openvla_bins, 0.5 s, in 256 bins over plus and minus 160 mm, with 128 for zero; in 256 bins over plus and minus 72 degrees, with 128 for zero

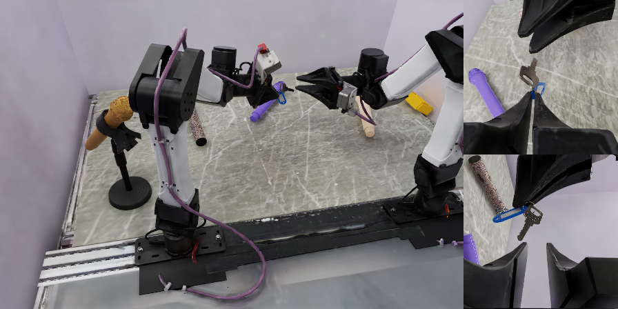R 193 -195 981, -99 10 -9, -3 -79 -62, 24. L 120 -169 980, 90 -11 41, 32 81 -49, 5. Camera 687, -1 -76 -65

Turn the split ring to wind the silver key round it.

135 127 132 121 129 130 70 128 127 128 128 128 128 0
